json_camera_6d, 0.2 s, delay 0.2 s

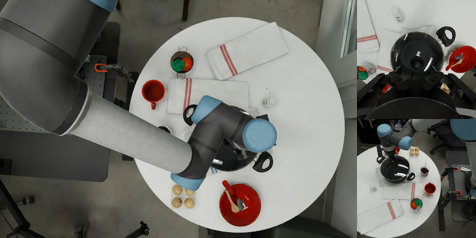R 184 62 857, 0 8 100, 25 96 -8, 85. Camera 1058, 0 -8 -100
{"arm": {"position": [0.184, 0.062, 0.857], "rotation": [0.968, -0.252, 0.023, 0.253, 0.964, -0.080], "gripper": 0.085}}

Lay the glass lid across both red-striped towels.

{"arm": {"position": [0.187, 0.069, 0.898], "rotation": [0.968, -0.251, 0.023, 0.252, 0.964, -0.079], "gripper": 0.085}}
